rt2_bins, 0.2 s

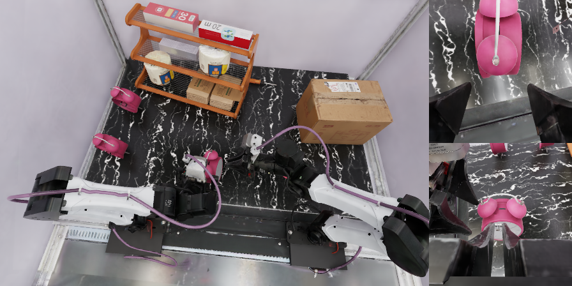R 180 11 174, 18 96 -21, 98 -19 -2, 10. L 127 91 97, 77 -27 -57, -21 -96 17, 85. Camera -114 46 882, 45 2 -89, 7 -100 1

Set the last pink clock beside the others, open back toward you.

0 129 137 123 126 127 129 255 131 125 125 125 128 128 9
